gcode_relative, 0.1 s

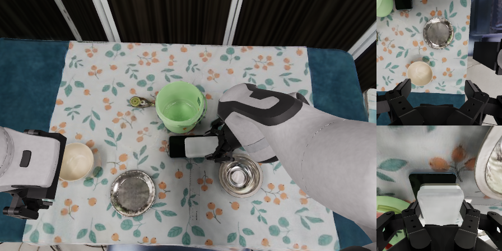R 496 -73 44, -6 57 -82, -100 -9 1, 60. L 333 251 318, 2 -1 -100, -100 0 -2, 85. Camera 257 -8 834, 36 0 -93, 4 -100 1

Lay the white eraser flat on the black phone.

T1 G91 G1 X0.0 Y0.0 Z0.0 A0.0 B0.0 C0.0 S19.9
